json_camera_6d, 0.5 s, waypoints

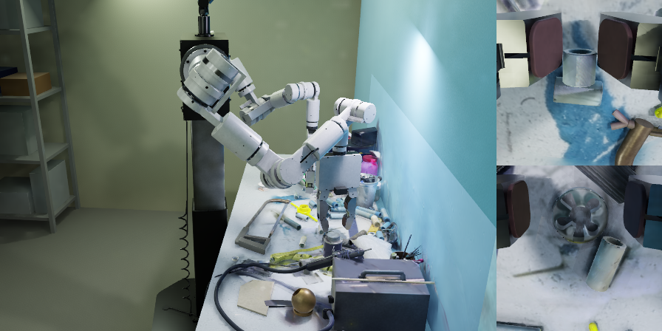R 318 224 1803, 0 94 33, -99 6 -16, 73. L 267 109 2163, 0 94 35, -11 34 -93, 24. Base. Camera 884, 0 -94 -34
{"right": {"position": [0.318, 0.224, 1.803], "rotation": [0.169, 0.329, -0.929, -0.986, 0.060, -0.158], "gripper": 0.073}, "left": {"position": [0.267, 0.109, 2.163], "rotation": [0.994, 0.038, -0.105, -0.112, 0.343, -0.933], "gripper": 0.024}, "base": [0.000, 0.000, 0.000]}

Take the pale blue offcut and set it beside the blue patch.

{"right": {"position": [0.318, 0.224, 1.803], "rotation": [0.169, 0.330, -0.929, -0.986, 0.060, -0.158], "gripper": 0.073}, "left": {"position": [0.262, 0.132, 2.171], "rotation": [0.993, 0.034, -0.109, -0.114, 0.344, -0.932], "gripper": 0.023}, "base": [0.000, 0.000, 0.000]}
